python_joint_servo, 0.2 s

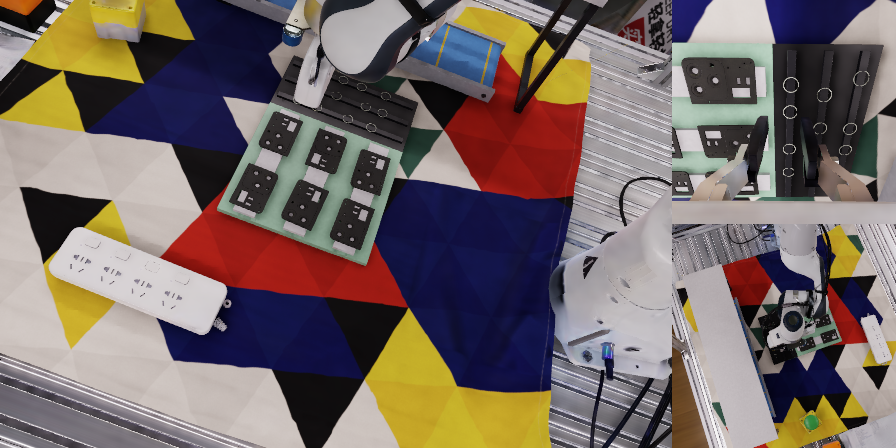R joints -11 20 -7 -135 5 155 22, 487 -170 63, 2 -1 -100, 1 -100 1, 28. Camera 399 423 743, -1 -49 -87, -94 -30 18
arm.servo_j([-0.199, 0.345, -0.123, -2.356, 0.081, 2.713, 0.376])
arm.gripper.move(0.028)

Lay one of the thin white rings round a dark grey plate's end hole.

arm.servo_j([-0.205, 0.435, -0.114, -2.252, 0.089, 2.682, 0.376])
arm.gripper.move(0.027)
